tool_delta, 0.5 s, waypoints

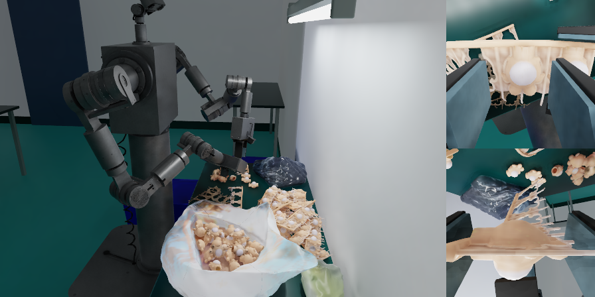R 42 521 1227, 36 52 78, -87 -11 47, 56. L 69 489 1270, -11 97 -21, -38 -23 -89, 35. Camera 715, 0 34 94, 100 0 0

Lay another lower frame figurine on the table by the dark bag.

R501500500500499500459 L496501533502499501499
